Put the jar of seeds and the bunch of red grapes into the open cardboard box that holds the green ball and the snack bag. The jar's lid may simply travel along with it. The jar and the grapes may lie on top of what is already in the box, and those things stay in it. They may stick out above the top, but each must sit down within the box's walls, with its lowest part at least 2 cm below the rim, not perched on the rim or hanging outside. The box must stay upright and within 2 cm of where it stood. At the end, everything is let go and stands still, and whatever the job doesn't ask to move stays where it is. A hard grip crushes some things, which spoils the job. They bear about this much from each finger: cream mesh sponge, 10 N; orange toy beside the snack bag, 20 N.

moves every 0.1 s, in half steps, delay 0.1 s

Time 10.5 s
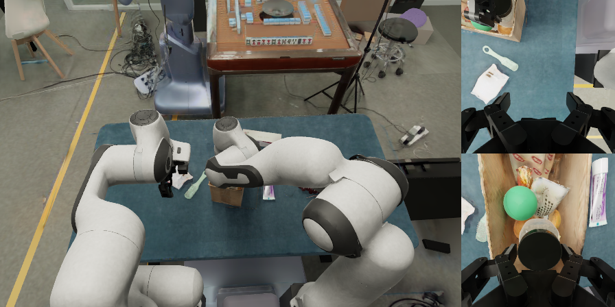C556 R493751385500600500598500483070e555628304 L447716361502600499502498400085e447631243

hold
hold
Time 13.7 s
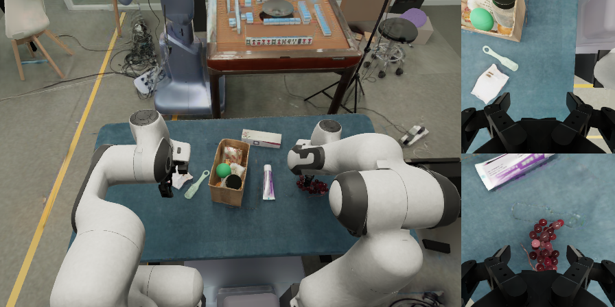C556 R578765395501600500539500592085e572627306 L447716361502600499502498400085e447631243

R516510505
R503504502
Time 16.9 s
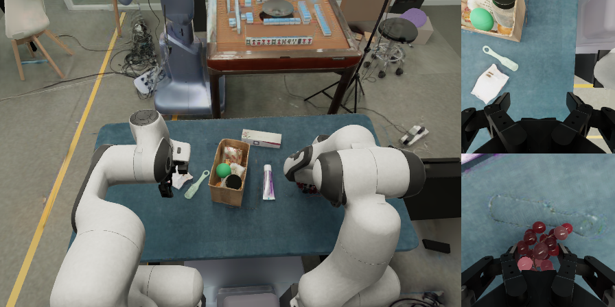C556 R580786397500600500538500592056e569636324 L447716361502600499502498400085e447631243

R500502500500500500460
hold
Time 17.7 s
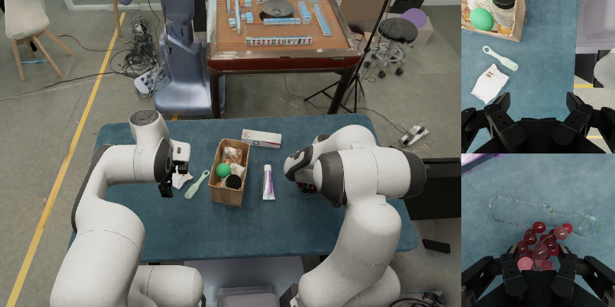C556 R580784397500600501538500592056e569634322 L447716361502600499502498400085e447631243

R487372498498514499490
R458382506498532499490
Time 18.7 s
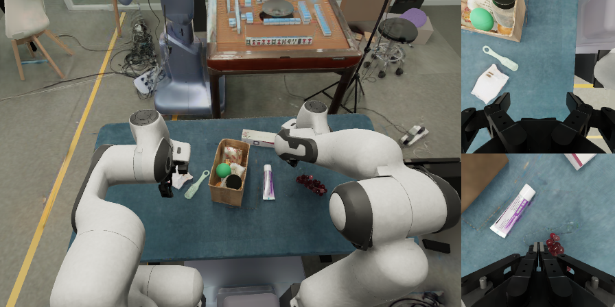C556 R558748403498600501579501561001e570625301 L447716361502600499502498400085e447631243

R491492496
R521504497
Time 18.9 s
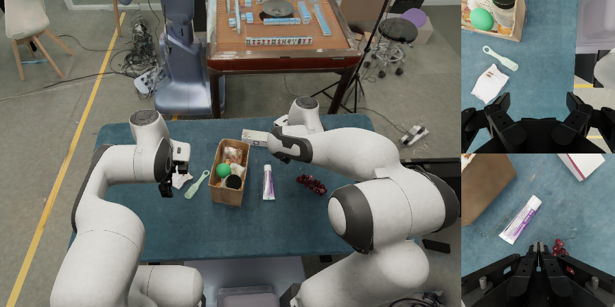C556 R553746403498600501580501561001e569625300 L447716361502600499502498400085e447631243

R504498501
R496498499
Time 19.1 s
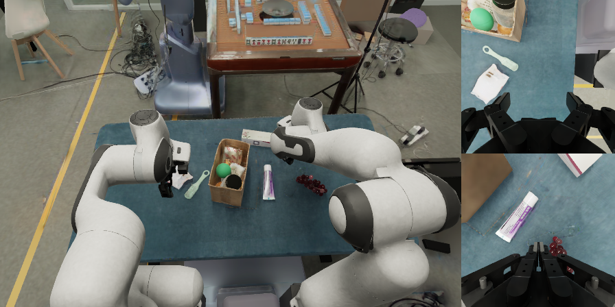C556 R555747403498600501580501561001e570625300 L447716361502600499502498400085e447631243

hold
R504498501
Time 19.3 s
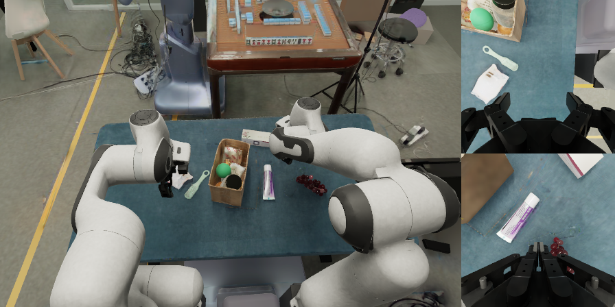C556 R554746403498600501580500561001e569625300 L447716361502600499502498400085e447631243

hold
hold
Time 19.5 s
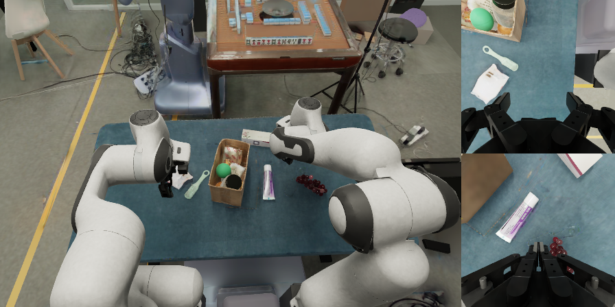C556 R555746403499600501580500560002e569625300 L447716361502600499502498400085e447631243

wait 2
R527512489498490499540
R552524479498480499540
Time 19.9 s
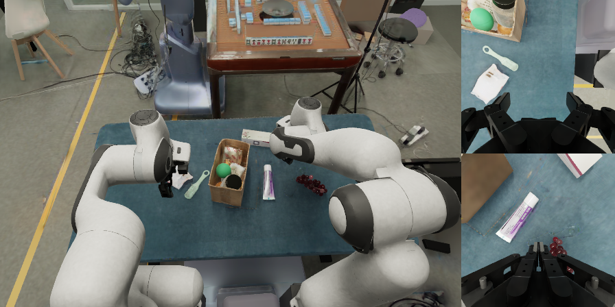C556 R555747403499600501579500562003e570625300 L447716361502600499502498400085e447631243

R583538469498472499540
R593542468501466498540
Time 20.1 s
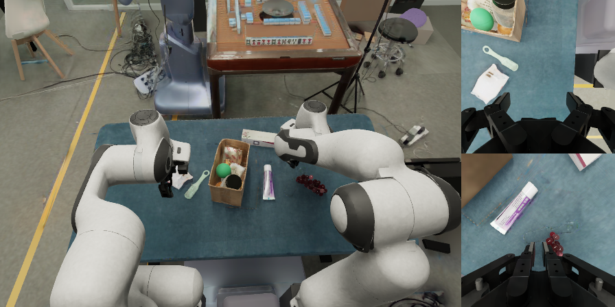C556 R562750400499600500573501568017e571625300 L447716361502600499502498400085e447631243

R586540468499470497540
R573534474500478500540
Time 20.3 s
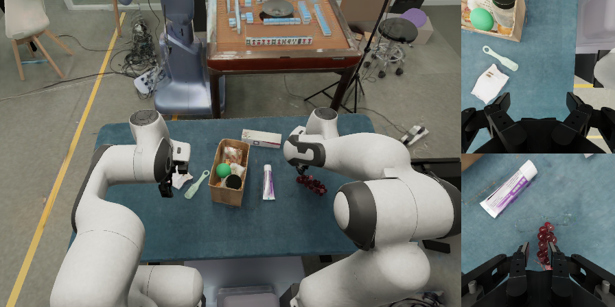C556 R572754397500600499564500577034e572625299 L447716361502600499502498400085e447631243

R547522483500488500540
R537520488500498500538
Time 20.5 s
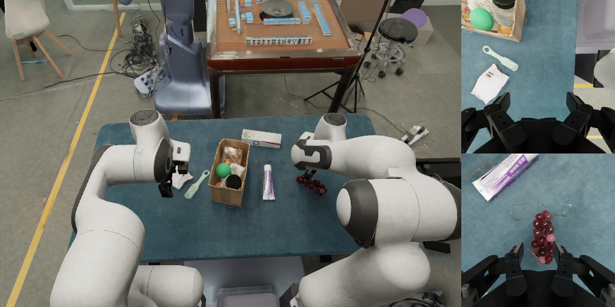C556 R579757394501600499559500581051e574625299 L447716361502600499502498400085e447631243

R517512497500500500530
R506504502502500501521
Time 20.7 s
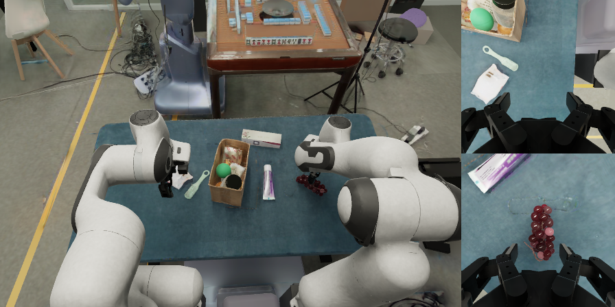C556 R582758393501600499558500581064e574625300 L447716361502600499502498400085e447631243

R498500503502500501512
hold
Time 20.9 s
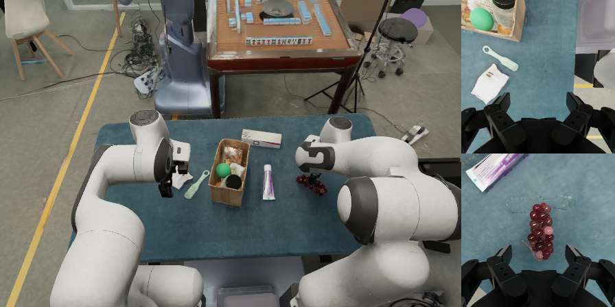C556 R583759393501600499558500581083e574625300 L447716361502600499502498400085e447631243

hold
hold
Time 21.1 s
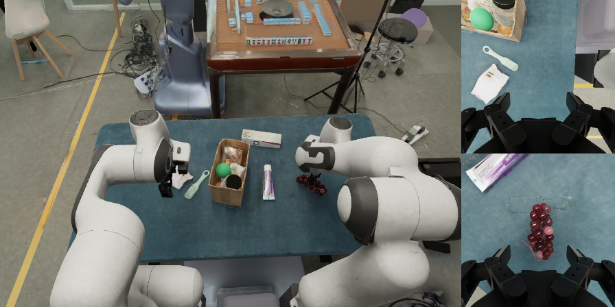C556 R583759393501600499558500581085e574625300 L447716361502600499502498400085e447631243

hold
R483520518
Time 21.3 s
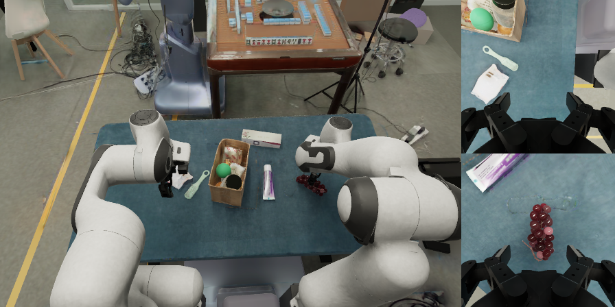C556 R583759393501600499558500581085e574625300 L447716361502600499502498400085e447631243

R468538534502504501500
R471538533
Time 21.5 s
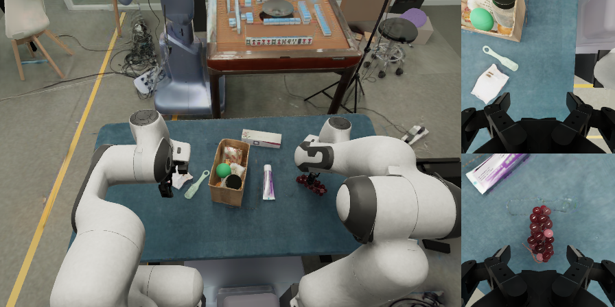C556 R581761394500600500559500581085e573626303 L447716361502600499502498400085e447631243

R489540517
R503536502500504500500
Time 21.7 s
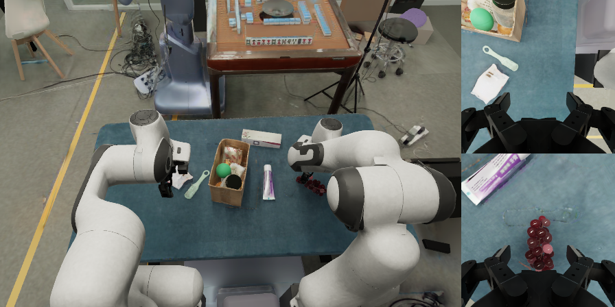C556 R577765398500600500560500580085e571628308 L447716361502600499502498400085e447631243

R502544501
R498540503
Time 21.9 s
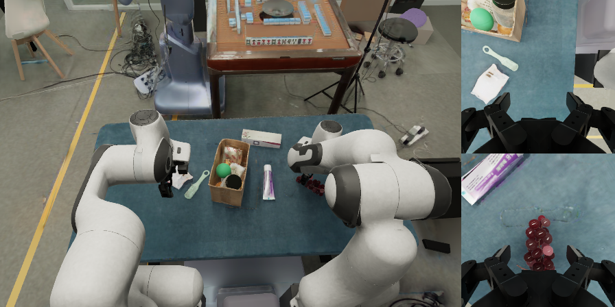C556 R578769397500600500561500579085e571629311 L447716361502600499502498400085e447631243

R498522503
R502516504
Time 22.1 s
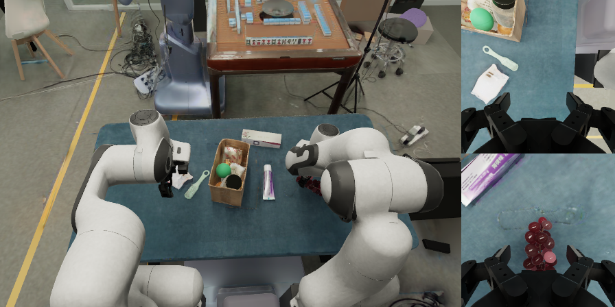C556 R577773397500600500561500579085e570630314 L447716361502600499502498400085e447631243

R502516501
R501520503
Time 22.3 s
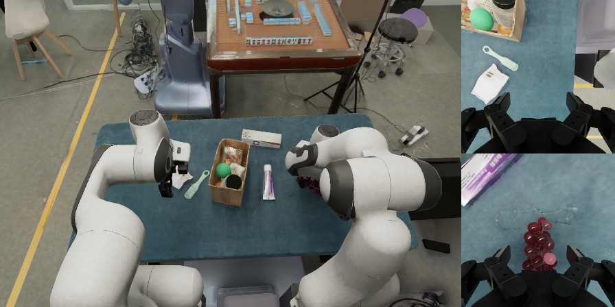C556 R578774398500600500561500579085e570631315 L447716361502600499502498400085e447631243

R501518503
R501514503
